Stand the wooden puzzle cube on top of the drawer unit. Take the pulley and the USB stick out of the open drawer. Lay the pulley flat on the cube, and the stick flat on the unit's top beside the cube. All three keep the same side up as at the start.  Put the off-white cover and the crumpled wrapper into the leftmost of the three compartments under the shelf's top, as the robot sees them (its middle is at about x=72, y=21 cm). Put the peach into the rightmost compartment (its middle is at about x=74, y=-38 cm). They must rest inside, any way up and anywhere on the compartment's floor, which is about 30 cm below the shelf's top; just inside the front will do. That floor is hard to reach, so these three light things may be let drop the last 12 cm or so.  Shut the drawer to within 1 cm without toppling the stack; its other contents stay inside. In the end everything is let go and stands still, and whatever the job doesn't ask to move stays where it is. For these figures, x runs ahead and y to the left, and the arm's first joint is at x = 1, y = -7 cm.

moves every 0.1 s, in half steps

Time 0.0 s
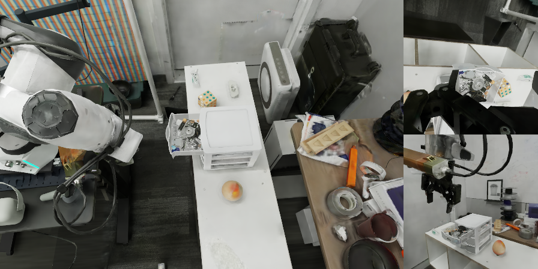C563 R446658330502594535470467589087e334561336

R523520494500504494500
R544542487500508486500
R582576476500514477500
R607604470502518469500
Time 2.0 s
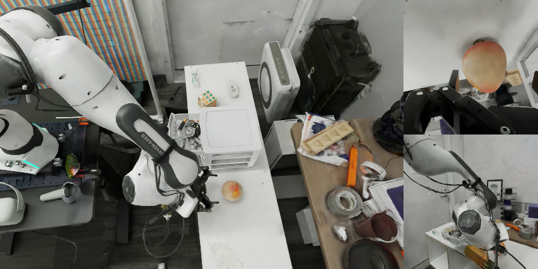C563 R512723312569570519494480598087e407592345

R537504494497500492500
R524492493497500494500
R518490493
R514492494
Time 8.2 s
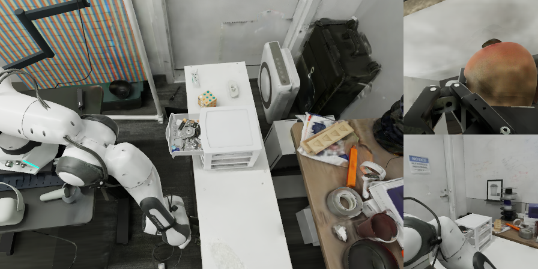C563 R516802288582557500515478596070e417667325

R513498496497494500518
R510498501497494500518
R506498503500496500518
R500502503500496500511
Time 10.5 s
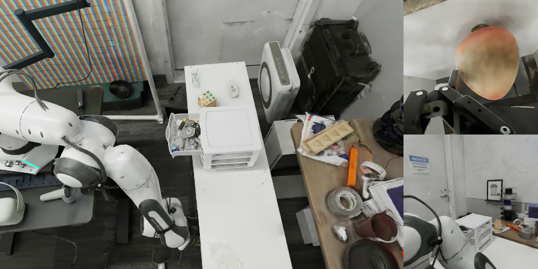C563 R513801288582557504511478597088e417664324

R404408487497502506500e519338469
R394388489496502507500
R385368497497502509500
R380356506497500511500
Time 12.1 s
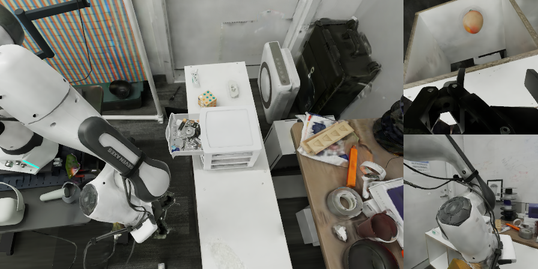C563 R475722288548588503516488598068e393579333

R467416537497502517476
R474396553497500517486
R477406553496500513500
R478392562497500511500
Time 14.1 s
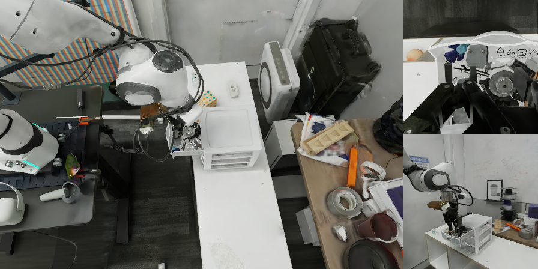C563 R477701355500600498494502600049e378569353

R496538507
R485516510506502497500
R472504512507502496500
R458498512507502496500
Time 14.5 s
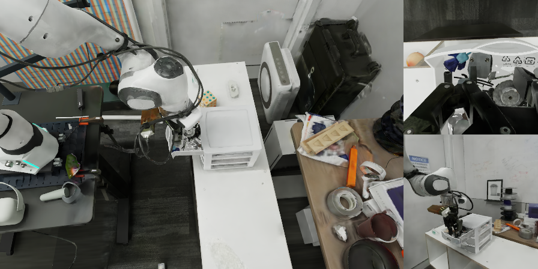C563 R475706355499600496494503600049e381570354

R444494512508502497500
R438488512507502496500
R434484511507502496500
R441484509506502497500
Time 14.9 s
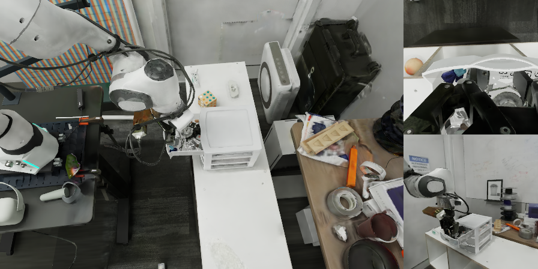C563 R470707355499600498494502600049e378569353

R446484506
R456486505
R463488503
R472488503
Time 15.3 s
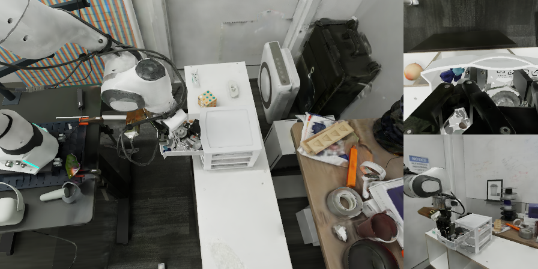C563 R464707355498600499494501600049e374567351

R479488505
R493482504
R506478506
R518464504
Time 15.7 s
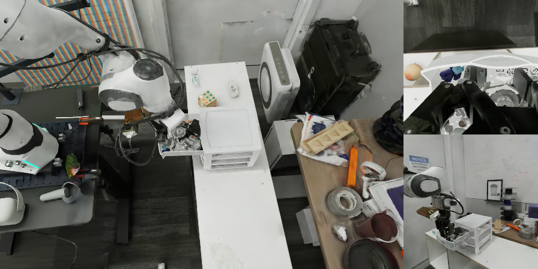C563 R464706355499600499494501600049e373566351

R531450505
R524456504
R513466504
R500478503
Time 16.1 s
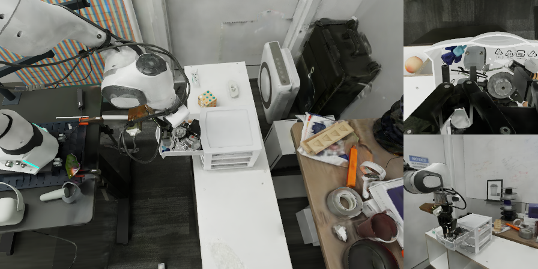C563 R468702356501600499494501600049e373566351

R494486503
R494486503
R494486503
R497490503
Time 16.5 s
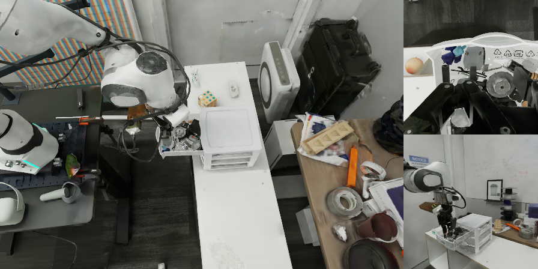C563 R468701356500600499495501600049e372566351

R499494501
hold
hold
hold
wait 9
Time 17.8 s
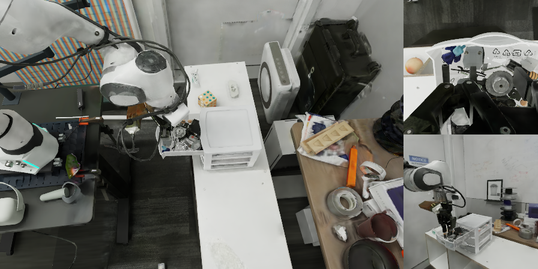C563 R467700356500600500495500600049e371565350

R517502497500512492477
R535500495498524482477
R565500491498542467481
R583500486497554458491
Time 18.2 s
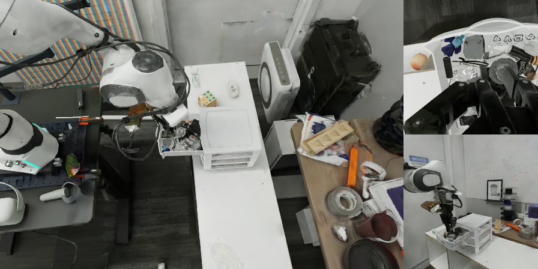C563 R473699355509600499509501600026e372566351

R592506486497558455500
R593512485497560455500
R578524489497548463500
R561534492498538470500
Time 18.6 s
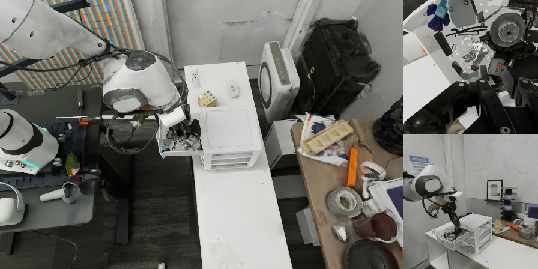C563 R483700353526596492534498594026e375567353

R541528495498522482500
R528518497498512490500
R520506497498504493500
R520496497500502494500
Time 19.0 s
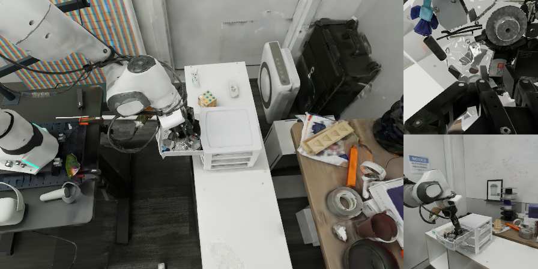C563 R486704353531595489543496590026e380570357

R518494496
R517494497
R514496497
R510500498
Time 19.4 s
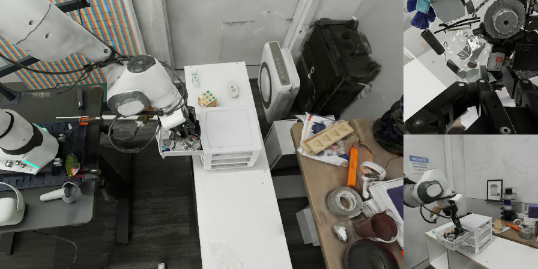C563 R488703353532594490543495590026e380570357

R504502499
R501504499
hold
hold
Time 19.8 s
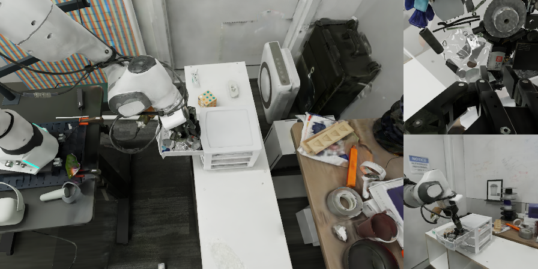C563 R488703353533594489543495590026e380570358

hold
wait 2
R499508499500504500500
R499518499500508500500
R497518506500508500500
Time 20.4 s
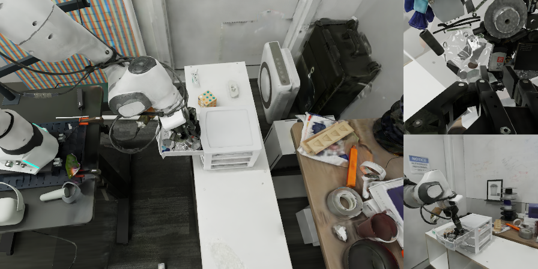C563 R488704352533594489545495589026e381571358

R497518514497506500500
R499512516
R502506513
R502502507
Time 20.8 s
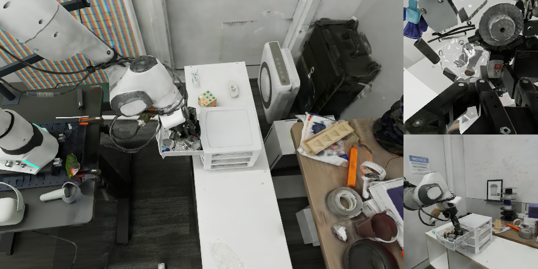C563 R488706354532594488547496588026e382572360

hold
hold
hold
hold
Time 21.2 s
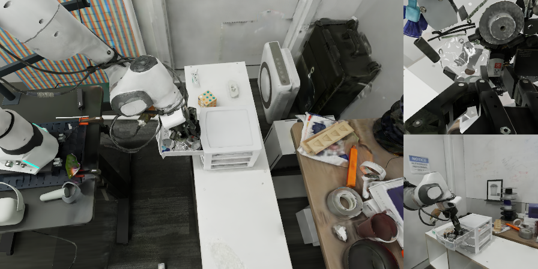C563 R488706354532594487547496588026e382572361

hold
hold
hold
hold
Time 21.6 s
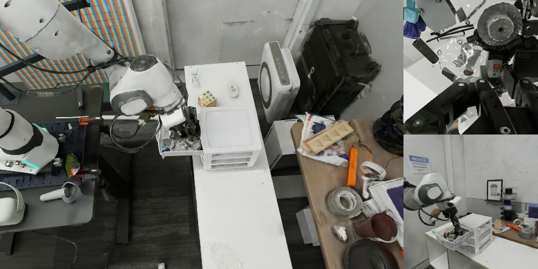C563 R488706354532594487547496588026e382572361

hold
R500508500501496501500
R500514500501494501500
R500522500501494501500
R501526501503494500500
R501520501
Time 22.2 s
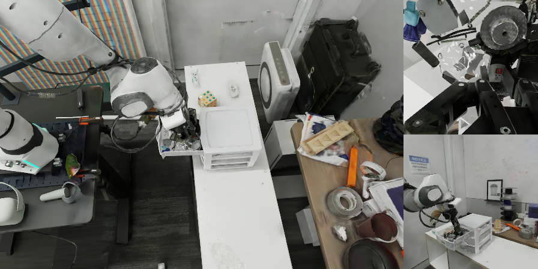C563 R488708354533594487546496589026e383573361

R501514501
R499510501501498501473
R497510503501498501473
R497510503501498501477
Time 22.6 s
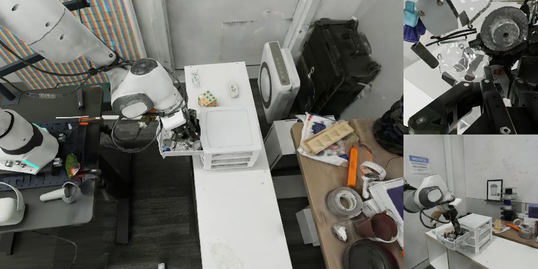C563 R489708354533593487545496589017e384573361

R497510503501498501482
R497510503501498501482
R496510501501498501482
R496510501
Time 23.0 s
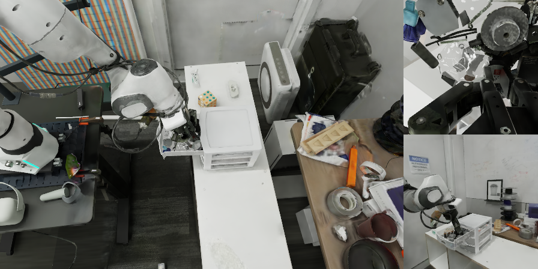C563 R489708354533593488545496589017e384573361

R496510501
R496510501
R494510503
R494510503
R494510503
R494510503
R494510503
R494510503
R494510503
R494510503
R493510502
R496488501
R497468500
R490436496
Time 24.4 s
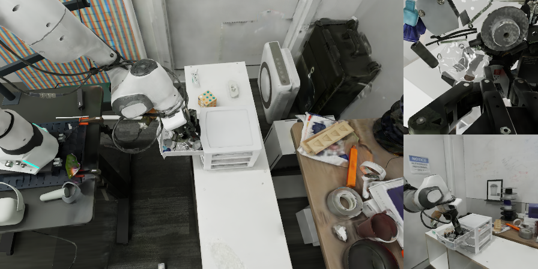C563 R489708354534593488544496590017e383572361

R481402490
R473360476
R467330465
R518362464
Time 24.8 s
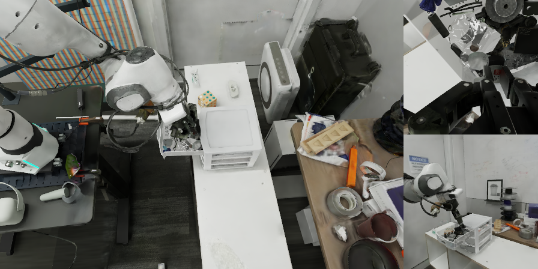C563 R490693351534593487544497590017e376568357

R572408469506502503490
R616466482
R644512490
R624546496496500504490
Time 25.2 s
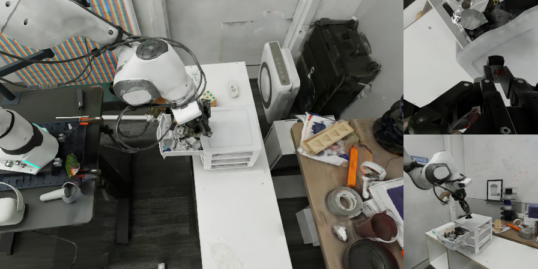C563 R503685348534593491544492590017e378569357

R599562496493500504490e604566543
R561556495494502503490
R537536494
R524508493
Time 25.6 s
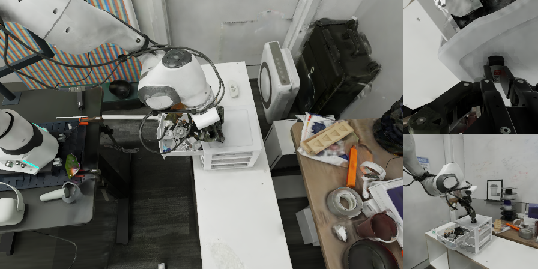C563 R511694348533594488543496590018e389577362

R511498494
R507498496501502501520
R507496496501502501520
R507496496501502501520
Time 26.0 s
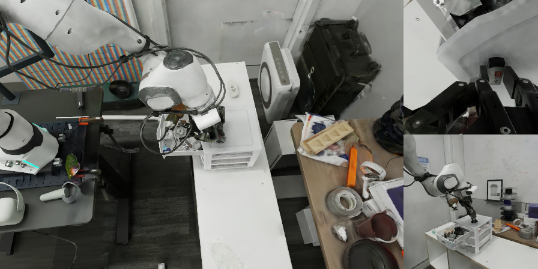C563 R512695348533594488544496590026e390577362

R507492496500502500511
R506488497
R503488500
R500492500
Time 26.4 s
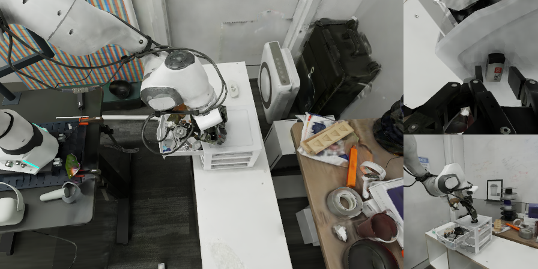C563 R513694348533594488544496590038e390578362

R496494499
R494496500
R494498500
R494498500
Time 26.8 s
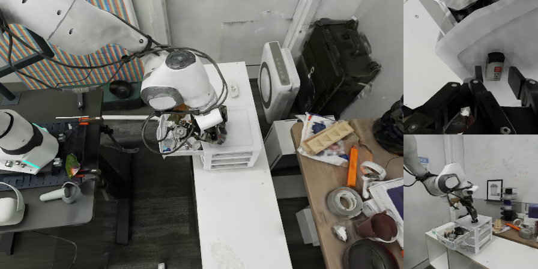C563 R513694348533594488544496590038e390578362

R496496499
R496496499
R496496499
R496496499
R496498499
R496498499
R496500499
